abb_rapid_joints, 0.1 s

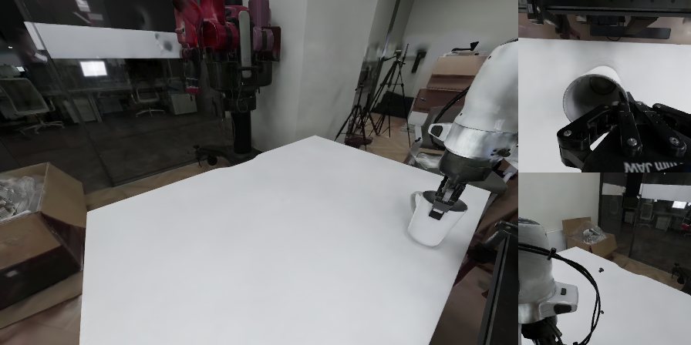R joints -23 -2 -3 -169 -19 167 -9, 292 -133 110, -3 -7 -100, -4 100 -7, 6. Camera 292 400 426, 68 -53 -51, -62 -78 -1
MoveAbsJ [-23.1,-1.9,-2.7,-169.5,-19.2,167.0,-8.9], vmax, fine, tool0;
g_MoveTo 5.8;

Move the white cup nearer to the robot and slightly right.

MoveAbsJ [-23.7,-0.6,-2.8,-169.6,-21.9,169.4,-6.3], vmax, fine, tool0;
g_MoveTo 0.0;
